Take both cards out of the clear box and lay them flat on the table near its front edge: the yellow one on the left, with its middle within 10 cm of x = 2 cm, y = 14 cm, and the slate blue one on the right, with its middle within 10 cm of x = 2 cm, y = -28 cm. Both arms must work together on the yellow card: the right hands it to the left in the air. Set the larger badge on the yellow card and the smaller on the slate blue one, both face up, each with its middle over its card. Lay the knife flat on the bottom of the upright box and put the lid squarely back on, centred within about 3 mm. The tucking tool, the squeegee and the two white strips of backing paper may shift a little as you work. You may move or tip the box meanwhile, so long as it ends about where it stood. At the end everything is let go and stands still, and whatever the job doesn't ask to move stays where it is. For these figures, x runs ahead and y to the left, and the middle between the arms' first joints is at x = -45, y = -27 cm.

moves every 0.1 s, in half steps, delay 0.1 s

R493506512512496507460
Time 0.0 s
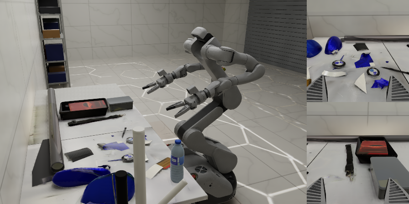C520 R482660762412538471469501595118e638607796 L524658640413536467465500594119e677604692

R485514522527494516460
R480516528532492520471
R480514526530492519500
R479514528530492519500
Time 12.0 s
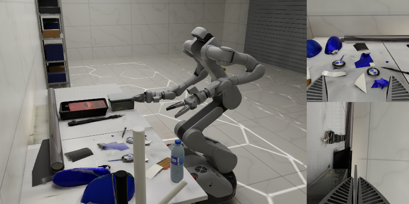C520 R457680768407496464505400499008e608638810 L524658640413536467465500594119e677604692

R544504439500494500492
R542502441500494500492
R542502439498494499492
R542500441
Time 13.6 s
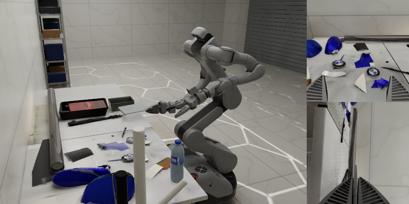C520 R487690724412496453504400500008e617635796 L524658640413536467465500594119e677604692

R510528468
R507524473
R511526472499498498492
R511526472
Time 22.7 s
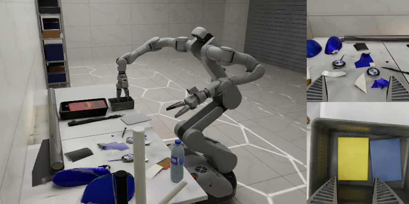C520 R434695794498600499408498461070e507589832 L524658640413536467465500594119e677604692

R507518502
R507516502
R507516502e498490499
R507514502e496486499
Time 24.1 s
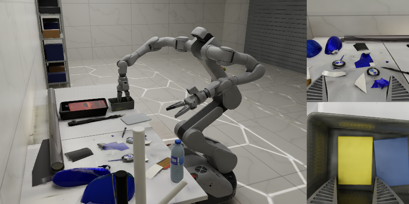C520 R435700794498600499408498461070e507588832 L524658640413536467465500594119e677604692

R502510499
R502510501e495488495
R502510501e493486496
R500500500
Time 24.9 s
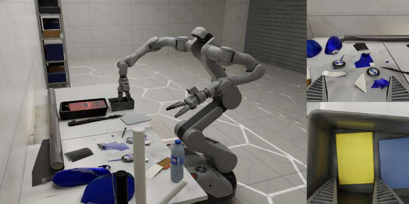C520 R437702795500600499408499461070e507588832 L524658640413536467465500594119e677604692

R496494499
R498496499
hold
hold
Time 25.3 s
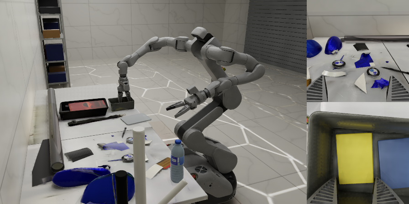C520 R437701794500600499408499461070e507588832 L524658640413536467465500594119e677604692

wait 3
R498490501
R498482501
R498488501
R500496500
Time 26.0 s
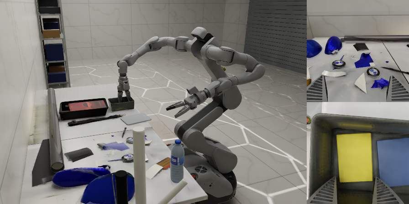C520 R437699795500600499408499461070e507587832 L524658640413536467465500594119e677604692

hold
hold
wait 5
R499500498500496500500
R499500498500492500500
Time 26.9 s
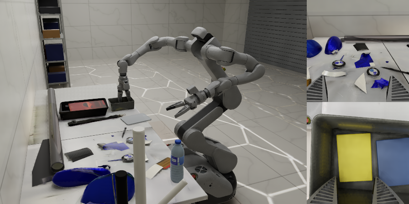C520 R437699795499600499408499461070e507587832 L524658640413536467465500594119e677604692

R501500496498490501500
R501500496498490501500
hold
hold
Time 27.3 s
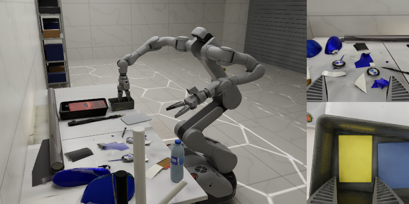C520 R437699794499600498410499456070e507587832 L524658640413536467465500594119e677604692

hold
hold
R499506502
R501510502
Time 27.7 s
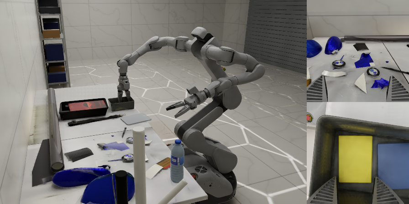C520 R437699794499600498411498455070e507587832 L524658640413536467465500594119e677604692

R502512499e493486496
R504512501e493484496
R500500500
R500500500
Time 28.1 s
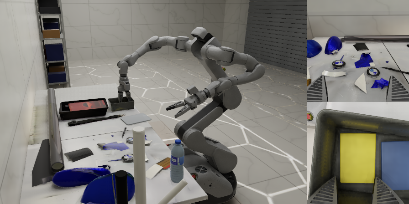C520 R438701795499600499411499455070e507586832 L524658640413536467465500594119e677604692

hold
R504502499
hold
R503502497
R501494498
R501486498
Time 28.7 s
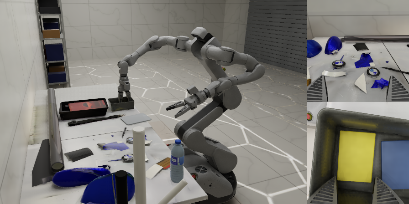C520 R437701795499600498411498455070e507585833 L524658640413536467465500594119e677604692

R502488499
R502496499
hold
hold
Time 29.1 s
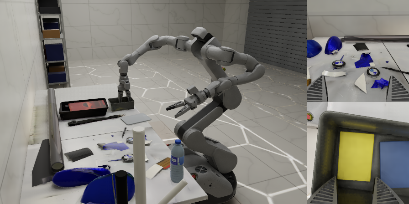C520 R437699795499600498411498455070e507585833 L524658640413536467465500594119e677604692

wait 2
R503500495501506498500
R504500491501512498500
R503500489502512499500
R502500491500506500500
R500500494
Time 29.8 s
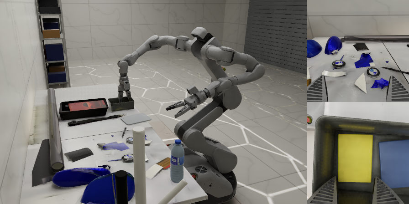C520 R438700794500600500408500460070e507585832 L524658640413536467465500594119e677604692

R499500496498502501508
R499500496500500500508
R498500494500500500505
hold
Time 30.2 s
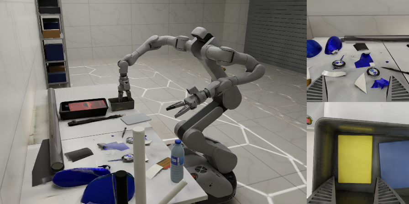C520 R438699794500600499408499460076e507585832 L524658640413536467465500594119e677604692

hold
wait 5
R500504500498502501500
R500508500
R501508502
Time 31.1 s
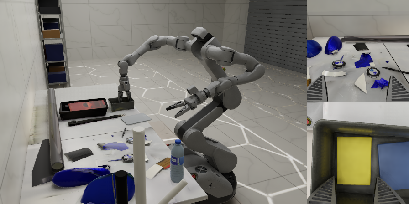C520 R438700793500600499408499461076e506585832 L524658640413536467465500594119e677604692

R500506500
R500506500
R498506501
R498506501e498488499
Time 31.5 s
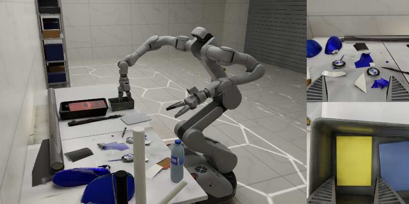C520 R438701793500600499408499462076e506585832 L524658640413536467465500594119e677604692

R500506500e496486499
R495498497499498502481
R498500499499498502481
R502500499500498500491
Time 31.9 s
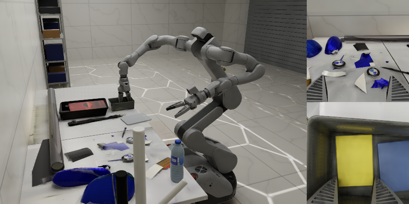C520 R438702793499600498407498462066e506584831 L524658640413536467465500594119e677604692

R502500501500498500492
R502500501500498500492
hold
R498482501
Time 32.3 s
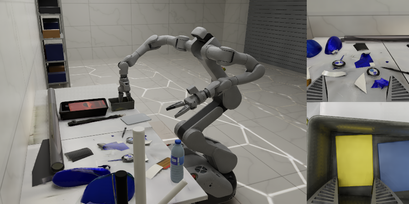C520 R438702793499600498408498462066e506584832 L524658640413536467465500594119e677604692

R498466501
R491444498
R485432498
R485452498
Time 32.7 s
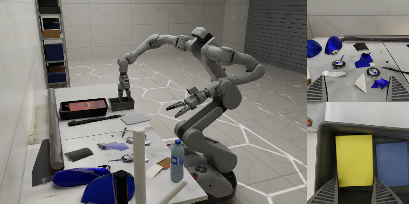C520 R438695793500600498408499461066e507582833 L524658640413536467465500594119e677604692

R489448497
R498434499e506468507 Le503498489
R493438498e503464505 Le503498489
R495440474499496502490
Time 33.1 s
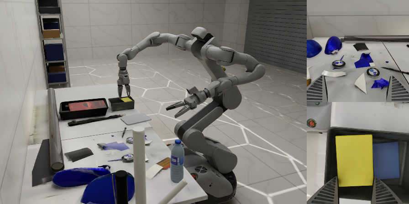C520 R437685793500600498408499461066e507578834 L524658640413536467465500594119e677604691

R507442455501492502490
R510466468
R511484462501494502490 L487502522500510500470
R519492445500490500490e484468486 L473506546500522500470
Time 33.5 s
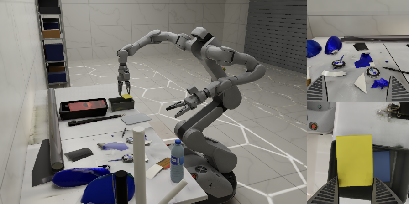C520 R439677787499600498410498457066e507573833 L524658640412536468466500594111e677605690

R522490432500488500490e480462478 L466508559500526500488
R515482430501486502490 L466510559502526499500
R521488428501486502490 L464508559502526499500
R522490428499486502490 L465508557500526500500
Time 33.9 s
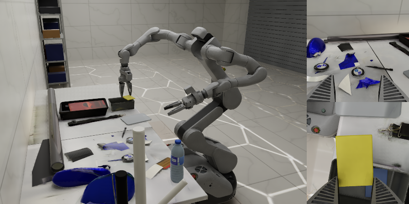C520 R443675774499600499414499449066e503568829 L518659651408536484482499598089e677608683

R525494431500488500490 L465508557500528500500
R525494431500488500490 L465508557500528500500
R525496431500486500490 L465508557500526500500
R527496431499486498490e475476461 L465508557500526500500
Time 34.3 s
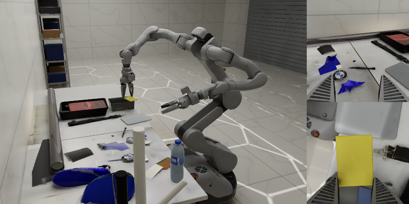C520 R448673760499600498419498441066e499565824 L512661662407536501501499600089e673615673

R527496431499488498490e474474457 L464508559500526500500e466536434
R524492434502486501490 L465506557500526500500e460536434
R523490432501486502490 L466508559500528500500
R527494429500486500490 L466508559500528500500
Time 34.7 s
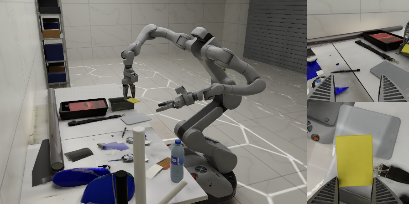C520 R453672747499600498425498434066e494561816 L505663673408536518519499598089e667621662

R528498433500488500490 L466506559500526500500
R528498433500488500490 L465506557500526500500
R528496433501486498490 L465506557500528500500
R525496438501488498490 L468506550498524501500
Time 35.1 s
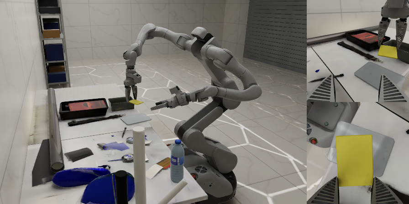C520 R458670733499600498432498427066e490559807 L499664685413536535537498593089e657628652

R518500460500492500490 L477502531498516501500
R517500469500494500490 L482502525500514500500
R514498465500494500490 L485504529499514498500
R512498466500494500490 L484504527499512498500
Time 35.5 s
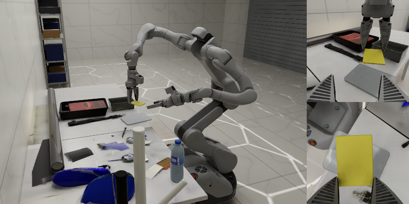C520 R462670724499600498437498422066e488559800 L494665691418536545548498588089e647633645

R510500475 L487504522500510500500
R509500479499498498490e498488476 L490504517500508500500
R506498482e499486480 L492500517500506500500
R502496485500496500490 L493500514500506500500
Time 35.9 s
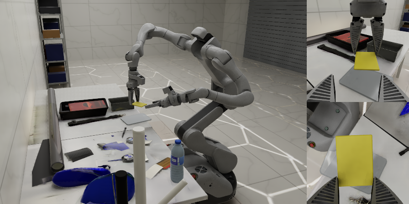C520 R464670719500600498439498421066e487558796 L492665695421536550553499585089e642634641

R503496487 L497504511
R503496487 L497504511500506500500
R505496486 L497504511
R505498486500498500490 L497500511500506500500
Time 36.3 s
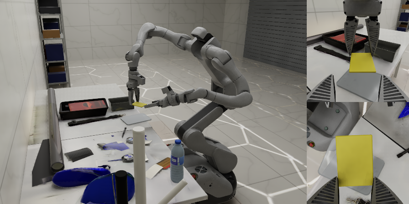C520 R464669717500600498440498420066e487557794 L491666697423536552555499583089e639635640

R504500491 L499500511
R503500495 L500500506
Re501492496 L501500504
Re501492496
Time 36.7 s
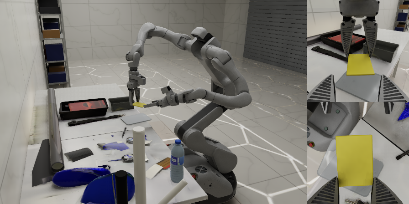C520 R465669716500600498441498419066e486556792 L490666698423536553557499582089e638635639

L501502504
L501502504
hold
hold
hold
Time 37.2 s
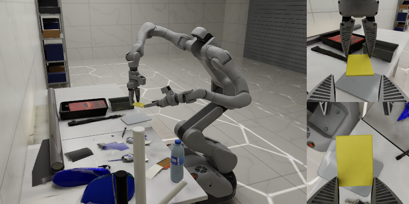C520 R465669716500600498441498419066e487556792 L490666698424536554557499582089e638636639

hold
hold
L489508513500496500500
L477518525500492500500
L480510511500492500500
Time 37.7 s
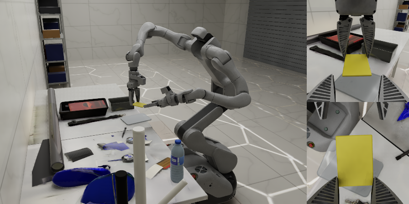C520 R465669716500600498441498419066e487556792 L490667701423536553557498582089e637637640

L481508505
L477510508
L480506503498496501500
L482504501
